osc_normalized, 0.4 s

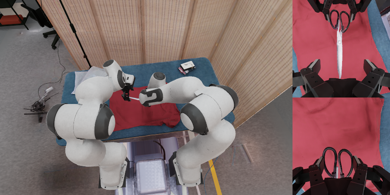R 411 -8 134, 4 17 -98, -98 20 0, 55. L 433 121 201, -7 -31 -95, -98 21 0, 85. Camera -161 23 1167, 51 -1 -86, -3 -100 -1

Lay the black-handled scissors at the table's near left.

[0.000, 0.000, 0.000, 0.000, 0.000, 0.000, 0.65, 0.002, -0.065, 0.011, -0.004, 0.002, 0.021, -0.99]
